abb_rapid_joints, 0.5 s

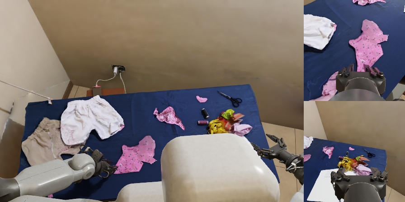R joints 83 -75 -86 116 4 -30 -79, 294 -444 187, 75 33 -58, 37 -93 -4, 89. L joints 143 12 -59 -123 -72 25 -11, 260 237 38, 23 -31 -92, -66 -74 9, 38. Camera -8 54 1264, 44 -2 -90, -7 -100 -1
T_ROB_R: MoveAbsJ [83.2,-74.7,-86.5,115.9,4.3,-30.2,-78.9], vmax, fine, tool0;
T_ROB_R: g_MoveTo 89.4;
T_ROB_L: MoveAbsJ [142.5,11.7,-59.2,-123.3,-72.3,24.8,-10.7], vmax, fine, tool0;
T_ROB_L: g_MoveTo 37.6;

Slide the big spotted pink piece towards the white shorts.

T_ROB_L: MoveAbsJ [144.1,12.9,-58.9,-122.2,-72.6,22.9,-11.7], vmax, fine, tool0;
T_ROB_L: g_MoveTo 38.4;
